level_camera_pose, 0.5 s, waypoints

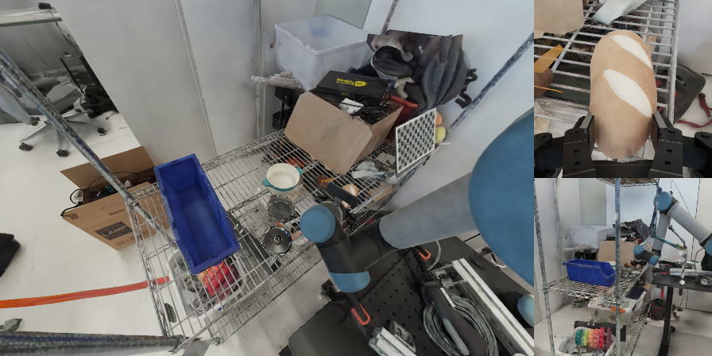R 266 572 358, 52 64 57, 74 0 -67, 43. Camera 597, 2 76 65, 100 -2 0
R567643340552564557574500433043

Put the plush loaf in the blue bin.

R567643340552564556574499433003
